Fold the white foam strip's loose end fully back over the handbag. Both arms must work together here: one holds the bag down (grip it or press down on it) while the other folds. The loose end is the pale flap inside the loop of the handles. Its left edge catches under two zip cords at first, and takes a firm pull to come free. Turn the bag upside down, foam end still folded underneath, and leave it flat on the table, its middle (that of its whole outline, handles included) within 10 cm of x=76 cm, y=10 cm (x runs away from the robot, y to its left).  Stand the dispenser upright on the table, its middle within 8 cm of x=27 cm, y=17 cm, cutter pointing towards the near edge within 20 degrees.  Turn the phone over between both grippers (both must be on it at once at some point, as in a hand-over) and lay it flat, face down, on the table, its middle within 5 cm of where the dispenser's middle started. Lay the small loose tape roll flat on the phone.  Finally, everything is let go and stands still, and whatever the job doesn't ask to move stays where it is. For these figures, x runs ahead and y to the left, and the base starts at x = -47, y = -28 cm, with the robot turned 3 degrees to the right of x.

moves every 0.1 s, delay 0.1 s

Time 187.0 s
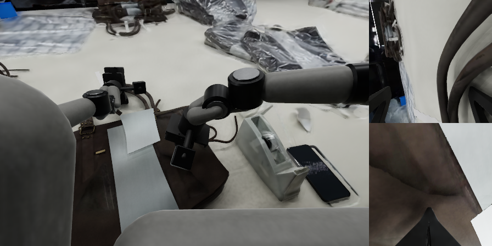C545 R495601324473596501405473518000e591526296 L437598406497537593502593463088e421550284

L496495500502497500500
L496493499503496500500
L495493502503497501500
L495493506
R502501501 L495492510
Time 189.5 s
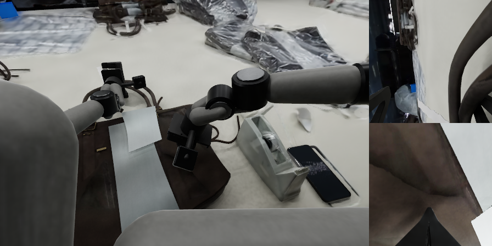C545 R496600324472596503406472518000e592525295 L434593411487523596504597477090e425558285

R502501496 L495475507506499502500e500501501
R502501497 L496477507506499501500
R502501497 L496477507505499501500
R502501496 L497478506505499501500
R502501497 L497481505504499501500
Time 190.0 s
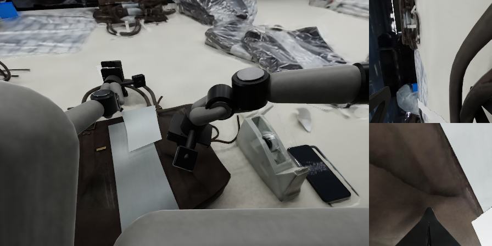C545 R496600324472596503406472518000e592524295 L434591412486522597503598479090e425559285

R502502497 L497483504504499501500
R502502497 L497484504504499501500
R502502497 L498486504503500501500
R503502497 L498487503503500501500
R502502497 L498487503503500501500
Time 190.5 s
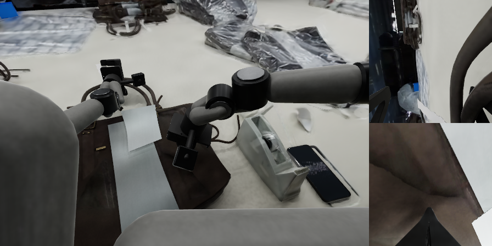C545 R496599324472596503406472518000e593524295 L433590412486521597503598479090e425558285

R502503497 L500487504503500501500
R503503497 L500487504
R505487498 L500471501500501502460
R507471499 L499456499498501504460
R511447501 L499440498496501504460
R512432506 L496445495494500504480
R520425511504501500500 L494447492493497504500
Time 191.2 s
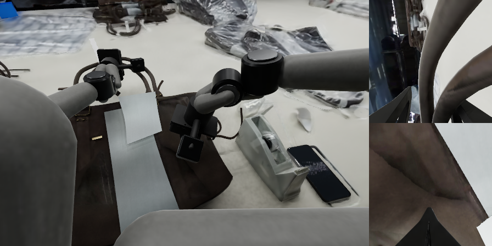C545 R499587322473596498405474519000e595518291 L435573412487523597499597477039e421549284

R528428512504502500500 L497448490494496503500
R549450510502504498500 L500444490495494502500
R565469510502506497500 L499441489496493501500
R575486508501507496500 L499441488496492500500
R576492508501507496500 L499441487496492500500
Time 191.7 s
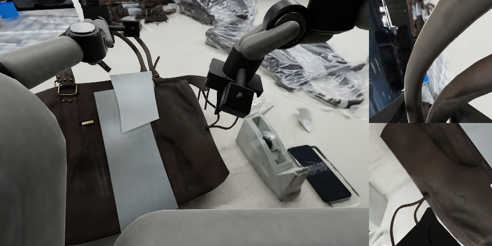C545 R520565325475597500406475523000e604505274 L434544408477530593498595468037e418531282

R575493507501508495500 L499443486496492499500
R578495506500510495500 L500442485497491498500
R577495501500510495500 L500451486498492499500
R577495498500510495500 L501462489499494499500
R577496494500511494500 L501479493499497499500
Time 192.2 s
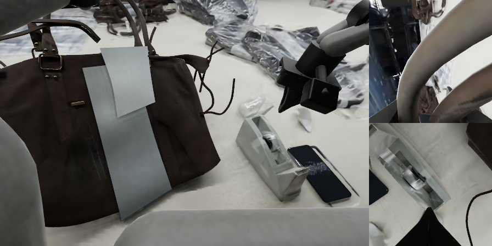C545 R555564326482598501408483535000e610501254 L434517401465535587505593464037e420516281

R577496491500512493500 L500490495
R576497486500512492500 L499499498
R576498483499513492500 L499503499
R574498482499513492500 L499505500
R572497483499512493500 L500505500
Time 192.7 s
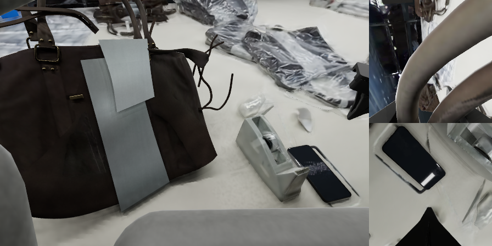C545 R591564320492600501415492553000e610498240 L434511399464535587506593464037e421513281

R557497486499509494500 L500505500
R544497490500508495500 L500505500
R522496496501503497500 L499504500
R509494501 L499504500
R503494503 L499503500
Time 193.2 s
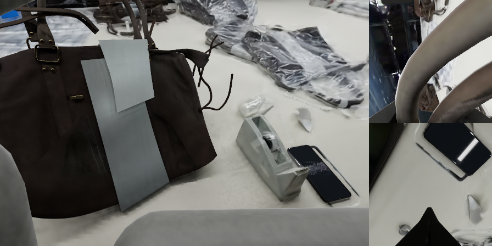C545 R612566315499600499422500563000e609497236 L434512399464536586506593464037e421513281

R502494504 L500503500
R502494504 L500503500
R502494504 L500502500
R502495503 L499502500
R501497502
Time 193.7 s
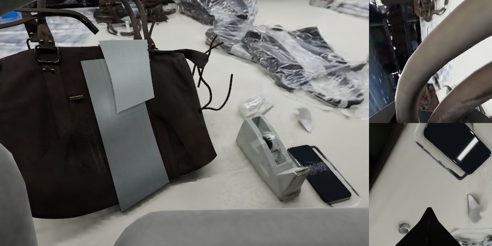C545 R612565315499600499422500563000e609497236 L434512399464536586506593464037e421513281

R501498501
hold
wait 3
L501486499493497496462
L501471499487495492462
L504441500487496489466
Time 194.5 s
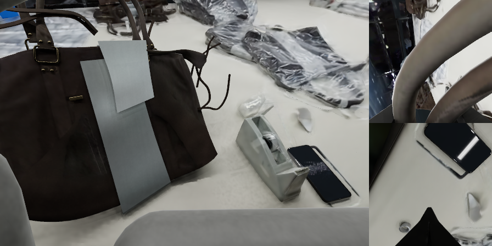C545 R613565315500600500422500563000e609497236 L432513399462545581512589456034e423510282

L510421501490498489466
L510419502494499491467
L512426502497501492490
L517431502504505494470
L516429501510507496472
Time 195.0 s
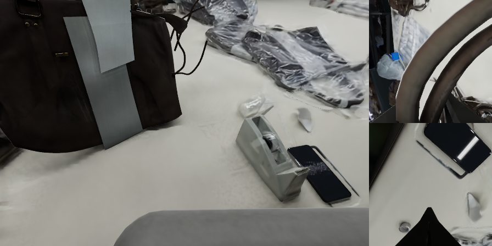C545 R613565315500600500422500563000e609497236 L432483400469564571529577443027e439496288

L515437507518509500475
L511444513525509503478
L513465522527510505480
L507482527526509504481
L504491529526508505482
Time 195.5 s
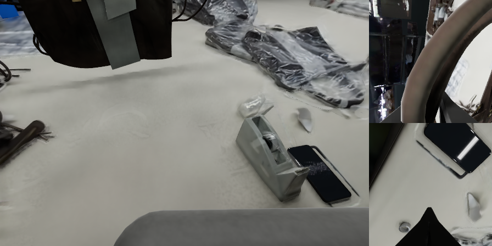C545 R613565315500600500422500563000e609497236 L439461408481537591522592467018e442496291

L505490527527509504482
L508488525528510504490
L511488525529511504490
L511497522530509504490
L513506519530508503490
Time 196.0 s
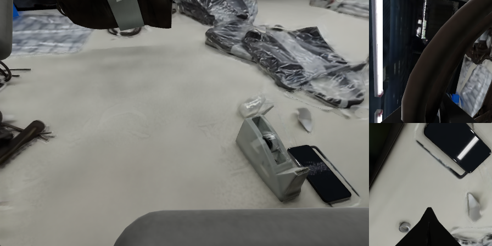C545 R613565315500600500422500563000e609497236 L438464423494496600512599505018e439511298

L512509512526506502490
L509506506523504500490
L509490498516503500490
L507479493509502500490
L509472490507502501490
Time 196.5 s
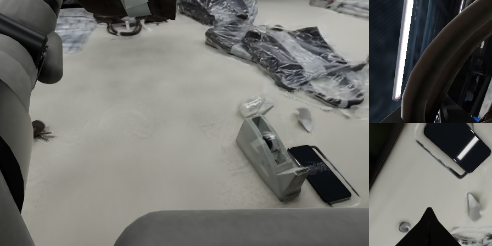C545 R613565315500600500422500563000e609497236 L440476431500469595512595531019e444522305

L507471490507502501490
L507471490507502501490
L506470489507501500490
L505475491506501500490
L504486495504501500490
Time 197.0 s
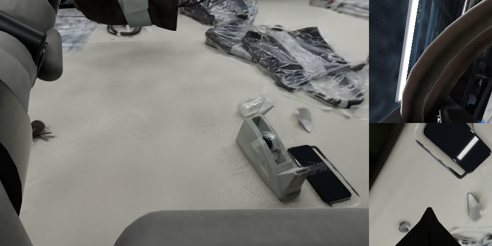C545 R613565315500600500422500563000e609497236 L442471429502466594511593534019e444521305

L499497499
L498505501
L499505502
L501503501
hold
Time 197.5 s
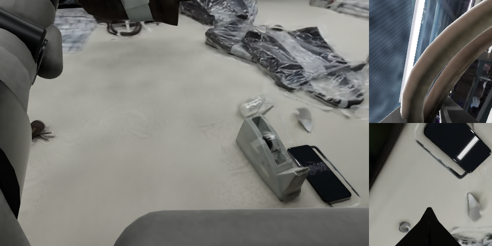C545 R613565315500600500422500563000e609497236 L442469429502463593512592536019e445521305

hold
hold
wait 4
L500516501499499500490
L499532502498498499490
L496547492496498498490
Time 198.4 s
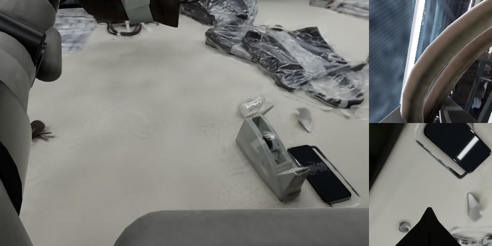C545 R613565315500600500422500563000e609497236 L445471428503463593511592536019e442523303

L490554482493498498490
L488549468491499500490
L486541461490499501490
L487535457489499502490
L488535457488499503490
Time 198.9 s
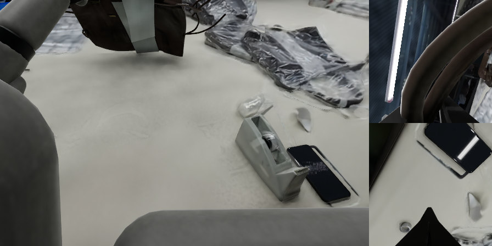C545 R613565315500600500422500563000e609497236 L446491414505475597514596524019e424535291

L488538458487500503490
L487545461485500503490
L487555464483499503490
L488559466482499503490
L490562467482499503490
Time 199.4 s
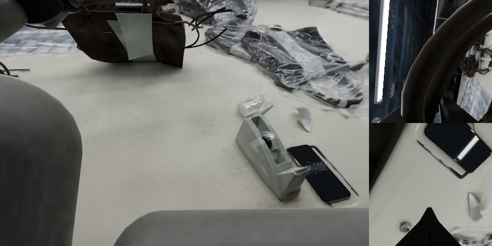C545 R613565315500600500422500563000e609497236 L446503392509491599510599508019e410527269

L490563467482500503490
L490567468481500504490e508447464
L490571469480500503490
L489570484480499502490
L489567498482498501490
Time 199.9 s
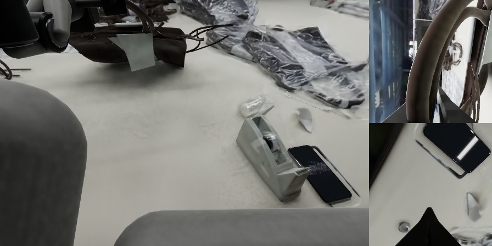C545 R613565315500600500422500563000e609497236 L447522375512510599504599490017e410506252

L489568517483498501490
L489568530484498500490
L487568535485497499490
L489570533484497499490
L491572507482498500490e500525511
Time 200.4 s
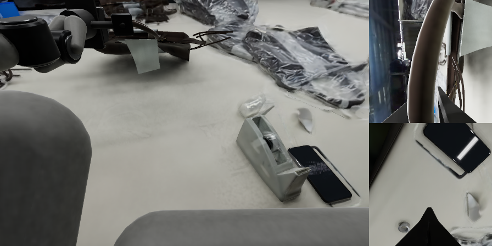C545 R613565315500600500422500563000e609497236 L446537386512521597500598478016e407520259

L492573482479499500490e501492494
L492560461481499502490
L489544455486499503490
L487549454487498504490
L486557457486498504490
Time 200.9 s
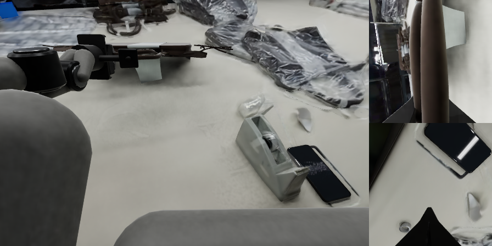C545 R613565315500600500422500563000e609497236 L448558375514540591499592460016e407518257

L487569465485497503490
L485578472484497503490
L485574482488497503483
L487569488491497503482
L487562492494496502481
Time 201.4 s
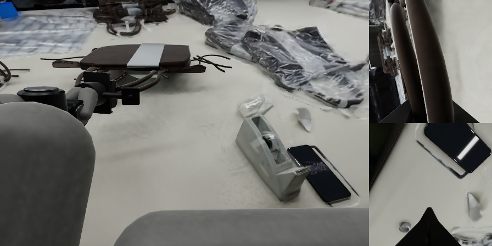C545 R613565315500600500422500563000e609497236 L448579364514549586495587451020e407517255

L488556492496496501481
L488551492497496501490e502525506
L488549493498497501490e503523506
L490532496497498501490
L489517499497498502490
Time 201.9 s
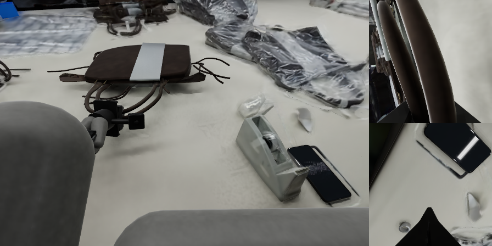C545 R613565315500600500422500563000e609497236 L448597363513547587497588453021e407530258

L490514496496498502490
L490514496497498502490
L490514497497498502490
L491514496496498502490
L492512497497498501490
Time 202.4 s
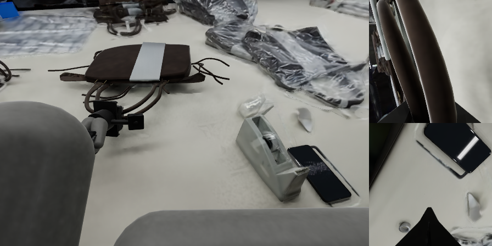C545 R613565315500600500422500563000e609497236 L447597363513547588496588453021e407531258

L493510497497498501490
L494509497497498501490
L495507497498499501490
L496506497
L498505498
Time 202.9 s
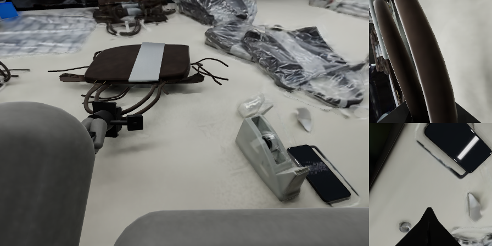C545 R613565315500600500422500563000e609497236 L446598363511548587496588452021e407531258

L499503498
L500502498
L500502499
L500502499
hold
L500501499499500500534
L500501499499500500534
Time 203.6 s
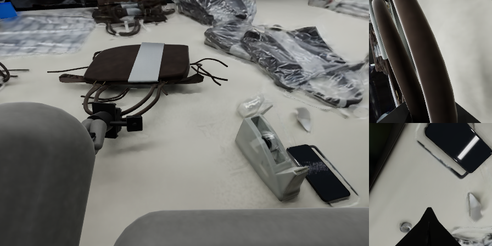C545 R613565315500600500422500563000e609497236 L445600363511549587496587451023e407532258

L501497501501500500530
L506490505504501499510
L505492505503501499500
L504494503
L503496502
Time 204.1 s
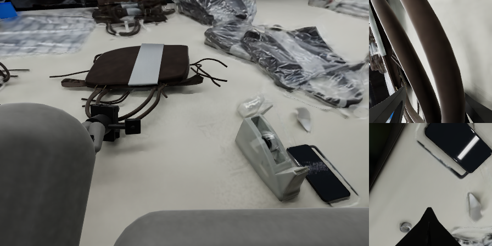C545 R613565315500600500422500563000e609497236 L443601362509551586495586449054e407531258

L503497501
L500491488
L498484474
L495478466497499500500
L494474466495499501500
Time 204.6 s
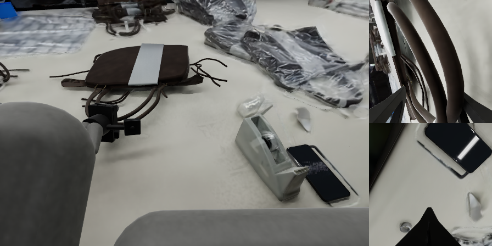C545 R613565315500600500422500563000e609497236 L445596356510550586496587451054e407524255

L508456482487502503500
L517445495478503505500
L536445504479510509500
L551457503482516511500
L563476501485521512500
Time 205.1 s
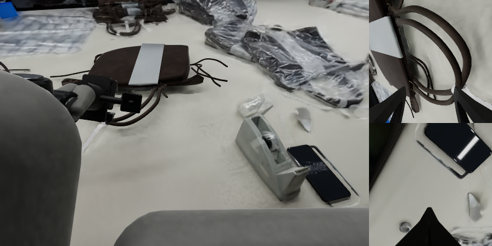C545 R613565315500600500422500563000e609497236 L453576350510573567483568428054e412506247

L564484501487523512500
L566488498488524512500
L568489496487524512500
L569491490487522511500e520509553
L570491488489522511500e530500553
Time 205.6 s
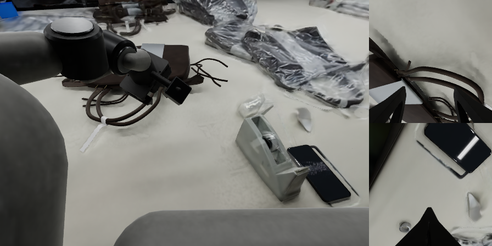C545 R613565315500600500422500563000e609497236 L484569349513590542444541428054e413515266

L569490481491521511500
L570490479492519509500
L566499471491516509500
L563501469492514508500e546489537
L562501467493513507500e551482531
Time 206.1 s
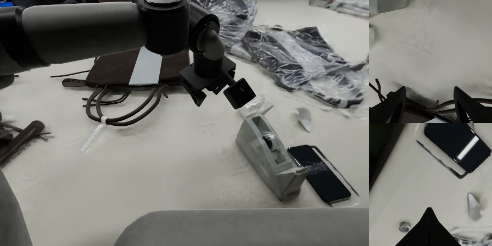C545 R613565315500600500422500563000e609497236 L516567340508597523419520445054e429516289

L561499468493513507500
L561499467493513507500
L560502464492513508500e562487520
L550503468493511507500e556482511
L542500475496509506500
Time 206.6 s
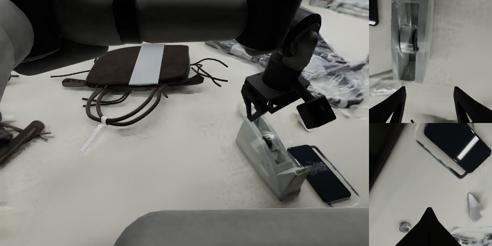C545 R613565315500600500422500563000e609497236 L545567325500600510408504461054e454511302

L524500485498506502500
L506502494498502502500
L497502499e500496498
L497502498e500496498
L498501499
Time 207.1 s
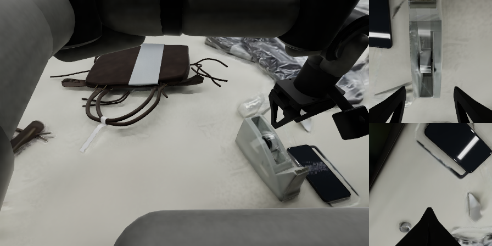C545 R613565315500600500422500563000e609497236 L554566320498600507405500468054e465508304

L499502499
L499502499
hold
hold
hold
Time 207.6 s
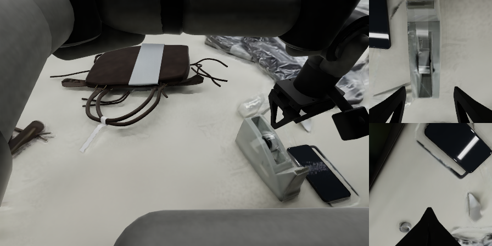C545 R613565315500600500422500563000e609497236 L554567320497600507405499468054e465508304

hold
R500500500500500500540 L504515505501499500535
R500500500500500500540 L507530510501497499535
R500500500500500500540 L507540510501497499523
R500500500500500500540 L506540505500498499505e513508503
